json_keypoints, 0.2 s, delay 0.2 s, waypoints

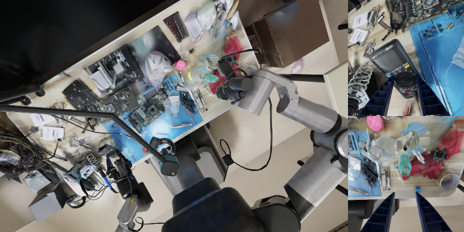R 329 -347 205, -6 -2 -100, 0 -100 2, 39. L 274 260 58, 67 11 -73, -21 -92 -32, 41. Camera 582 -104 1003, -30 0 -95, -49 -86 15
{"right": {"points": [335.4, -344.4, 324.4, 328.7, -317.5, 204.0, 328.8, -376.5, 205.2]}, "left": {"points": [194.0, 247.5, 145.9, 268.0, 231.9, 47.8, 280.9, 288.6, 67.7]}}

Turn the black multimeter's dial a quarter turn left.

{"right": {"points": [335.3, -344.1, 323.9, 328.6, -316.5, 203.5, 328.6, -376.8, 204.7]}, "left": {"points": [195.0, 248.3, 145.5, 270.6, 239.2, 49.5, 280.6, 285.0, 65.8]}}
